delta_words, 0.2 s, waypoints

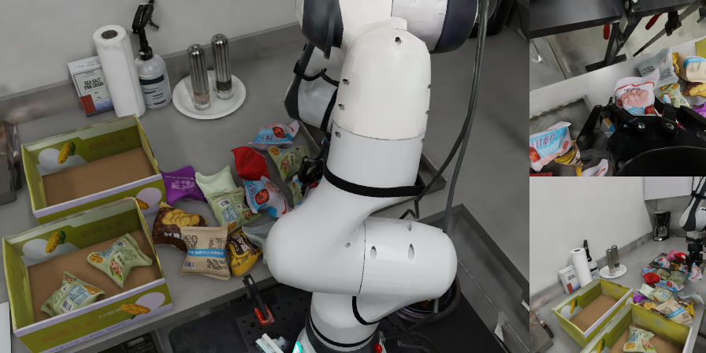R 122 993 774, -25 93 -26, -96 -27 -5, 76. Camera 1103, -1 76 65, 100 1 0

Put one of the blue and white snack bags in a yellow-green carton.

R left 87 up 31 away 11 tipaway 0 close 1
